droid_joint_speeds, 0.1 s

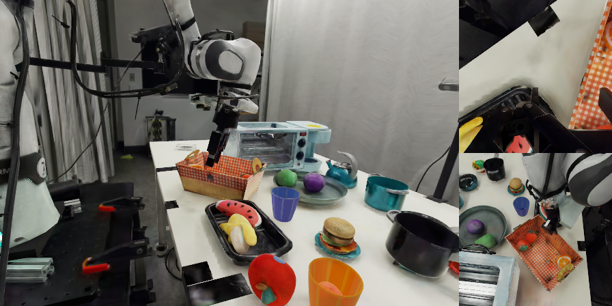R joints 4 14 12 -134 3 134 47, 419 143 135, -28 1 -96, 53 84 -14, 66. Camera 216 -486 349, 36 89 -27, 93 -36 5

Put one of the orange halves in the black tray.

[0.24, 0.26, 0.06, 0.40, -0.08, -0.32, 0.42, 0.25]
